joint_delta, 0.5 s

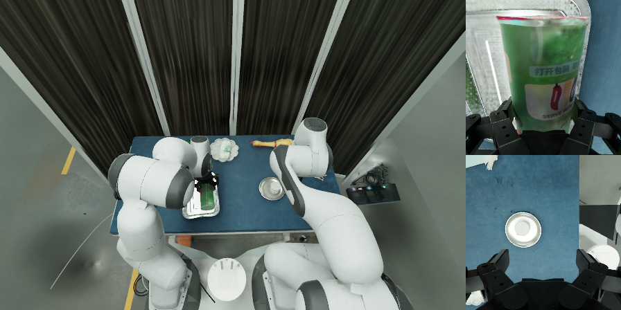R joints -1 -42 0 -152 -1 113 45, 338 -257 316, 4 -1 -100, -100 1 -4, 85. L joints -33 10 15 -144 -14 140 -58, 389 121 57, -24 -4 -97, 14 -99 1, 66. Camera -167 -4 1185, 57 -1 -82, 2 -100 2

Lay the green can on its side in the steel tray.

L502529495511481507506460
